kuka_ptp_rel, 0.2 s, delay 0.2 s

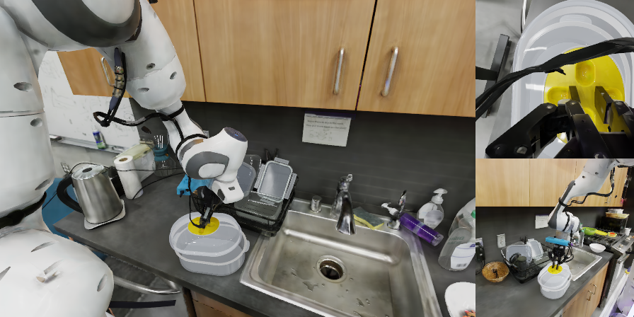R joints -1 13 -3 -143 37 143 39, 426 27 152, -10 37 -93, 97 24 -1, 24. Camera -57 -327 697, 81 36 -47, 38 -92 -6

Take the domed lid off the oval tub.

PTP_REL {A1 1.74, A2 0.84, A3 1.28, A4 0.87, A5 -0.40, A6 0.17, A7 0.99}
GRIP(0.0)
